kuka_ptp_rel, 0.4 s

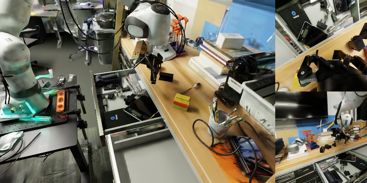R joints 38 35 -58 -107 49 120 -17, 625 -95 398, 7 19 -98, 42 88 20, 84. Camera 363 -742 859, 20 75 -63, 97 -25 0

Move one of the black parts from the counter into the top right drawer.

PTP_REL {A1 -1.13, A2 6.17, A3 2.42, A4 11.84, A5 -5.06, A6 -5.55, A7 12.73}
